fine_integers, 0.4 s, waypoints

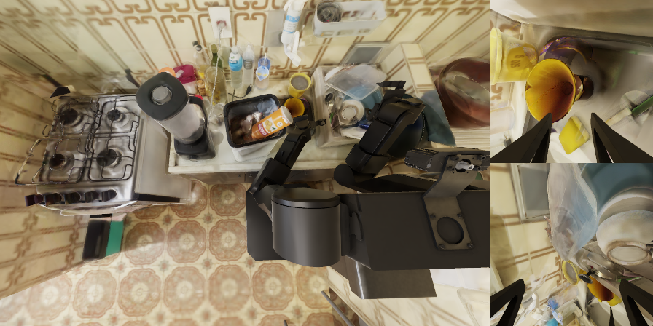R 449 -230 252, 79 0 -62, -62 -2 -79, 99. L 459 5 51, 73 -19 -65, -68 -29 -67, 41. Camera 43 313 822, 24 -1 -97, -2 -100 0
44871,-23042,25175,-16997,16640,-8307,9923,45922,525,5105,-20109,16217,-10801,4085

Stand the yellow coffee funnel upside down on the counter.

44871,-23042,25174,-16997,16640,-8307,9923,46755,732,3775,-20376,16368,-10573,4148
